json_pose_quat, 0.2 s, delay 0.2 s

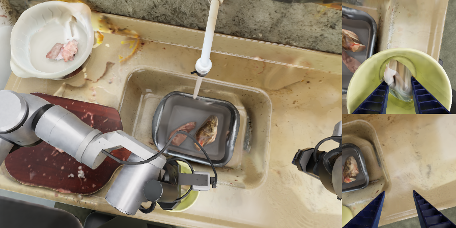R 316 -504 280, 24 -7 -97, -25 -97 1, 57. L 206 -204 173, 0 -36 -93, -98 -17 6, 40. Camera 198 -178 962, 26 4 -97, 20 -98 1
{"right": {"position": [0.316, -0.504, 0.280], "rotation": [0.020, 0.984, -0.122, 0.125], "gripper": 0.057}, "left": {"position": [0.206, -0.204, 0.173], "rotation": [0.140, 0.757, -0.627, 0.118], "gripper": 0.040}}

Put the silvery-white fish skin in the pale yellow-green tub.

{"right": {"position": [0.316, -0.504, 0.279], "rotation": [0.020, 0.985, -0.122, 0.124]}, "left": {"position": [0.205, -0.204, 0.163], "rotation": [0.141, 0.757, -0.627, 0.117], "gripper": 0.000}}
